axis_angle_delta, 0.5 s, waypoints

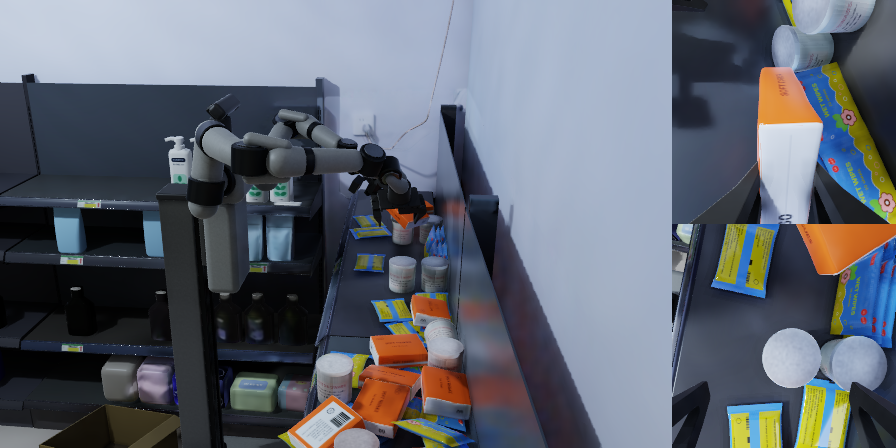R 481 -129 205, -2 47 -88, 99 16 6, 89. L 474 67 197, 60 -61 -52, -39 35 -85, 29. Camera 473 -1756 788, -9 94 -34, 100 9 0

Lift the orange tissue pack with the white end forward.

right position: -1.5 -14.7 -3.2; rotation: -0.05 0.09 -0.99 32.1; gripper: 9.0
left position: 3.2 14.2 0.5; rotation: 0.06 0.20 0.98 34.5; gripper: 0.0
